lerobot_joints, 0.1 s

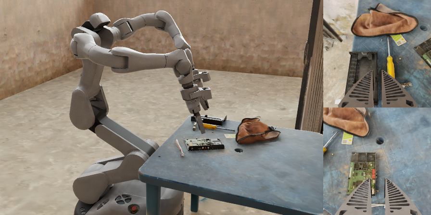R joints 15 -36 -90 -80 125 -63 -41, 608 -98 125, 27 14 -95, 44 -90 0, 37. L joints -51 64 145 -117 -131 21 40, 549 269 110, 44 -2 -90, -6 -100 -1, 20. Camera 956 -1671 824, -32 88 -34, 94 34 0
{"right_j1.pos": 15.1, "right_j2.pos": -36.3, "right_j3.pos": -89.5, "right_j4.pos": -79.9, "right_j5.pos": 125.2, "right_j6.pos": -62.9, "right_j7.pos": -41.1, "right_grip.pos": 30, "left_j1.pos": -50.6, "left_j2.pos": 63.7, "left_j3.pos": 144.9, "left_j4.pos": -116.6, "left_j5.pos": -131.3, "left_j6.pos": 20.6, "left_j7.pos": 39.6, "left_grip.pos": 17}

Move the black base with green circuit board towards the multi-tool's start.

{"right_j1.pos": 16.4, "right_j2.pos": -39.7, "right_j3.pos": -89.2, "right_j4.pos": -83.1, "right_j5.pos": 127.0, "right_j6.pos": -63.9, "right_j7.pos": -42.3, "right_grip.pos": 31, "left_j1.pos": -50.6, "left_j2.pos": 63.7, "left_j3.pos": 144.9, "left_j4.pos": -116.6, "left_j5.pos": -131.3, "left_j6.pos": 20.6, "left_j7.pos": 39.6, "left_grip.pos": 17}
